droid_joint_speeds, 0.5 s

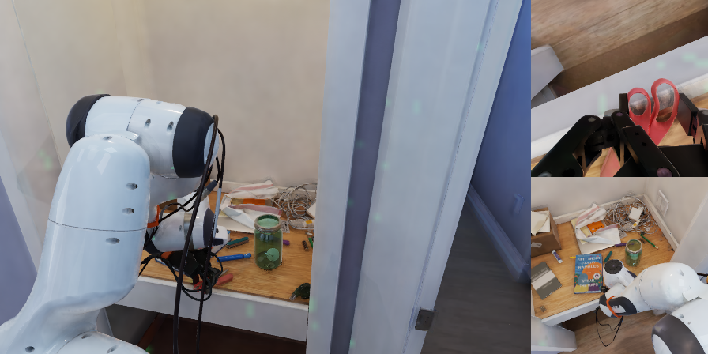R joints 15 28 13 -131 -17 157 44, 451 271 11, 0 0 -100, 1 100 0, 47. Camera -78 -345 761, 74 52 -43, 58 -82 0

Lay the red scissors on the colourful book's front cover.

[-0.04, -0.15, 0.11, 0.17, 0.12, -0.32, -0.09, 0.91]
